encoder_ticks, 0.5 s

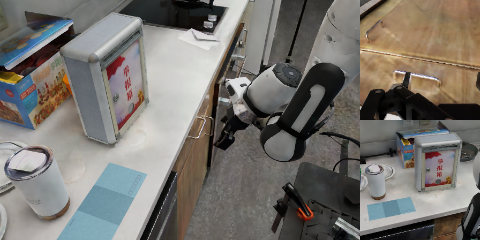R joints -3 29 -7 -140 -12 198 -16, 577 -85 134, 46 -8 -89, -29 93 -23, 88. Camera 290 518 808, 43 -59 -68, -81 -59 0
2010,2378,1966,460,1916,4295,1864,88

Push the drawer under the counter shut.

done
